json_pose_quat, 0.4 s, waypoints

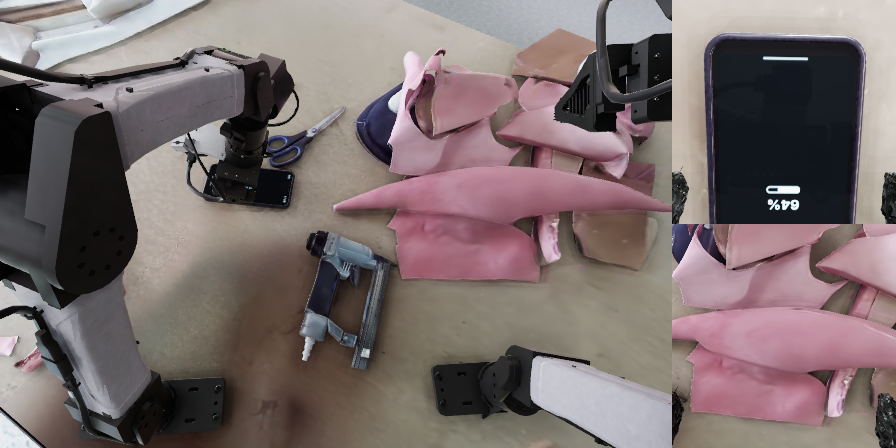R 281 -301 309, 46 1 -89, 3 -100 0, 94. L 376 155 37, 6 31 -95, 99 -16 2, 94. Camera 54 2 566, 38 -4 -92, -5 -100 2
{"right": {"position": [0.281, -0.301, 0.309], "rotation": [0.002, -0.971, -0.015, -0.237], "gripper": 0.094}, "left": {"position": [0.376, 0.155, 0.037], "rotation": [0.096, -0.750, -0.643, -0.125], "gripper": 0.094}}

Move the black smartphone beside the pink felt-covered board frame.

{"left": {"position": [0.376, 0.152, 0.017], "rotation": [0.105, -0.751, -0.642, -0.114]}}
